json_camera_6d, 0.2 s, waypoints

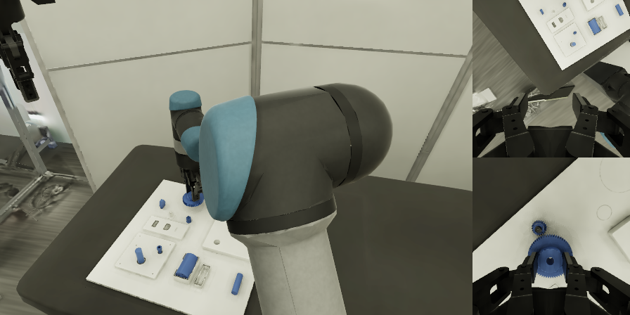R -126 98 939, -2 81 59, 53 50 -68, 31. L -365 -123 561, -1 81 59, 63 46 -62, 55. Camera 700, 0 -80 -60
{"right": {"position": [-0.126, 0.098, 0.939], "rotation": [0.849, -0.299, 0.436, 0.528, 0.505, -0.683], "gripper": 0.031}, "left": {"position": [-0.365, -0.123, 0.561], "rotation": [0.775, -0.369, 0.513, 0.631, 0.460, -0.624], "gripper": 0.055}}

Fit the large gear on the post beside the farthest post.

{"right": {"position": [-0.126, 0.101, 0.941], "rotation": [0.848, -0.297, 0.438, 0.529, 0.503, -0.683], "gripper": 0.000}, "left": {"position": [-0.365, -0.122, 0.561], "rotation": [0.775, -0.369, 0.513, 0.631, 0.460, -0.624], "gripper": 0.030}}
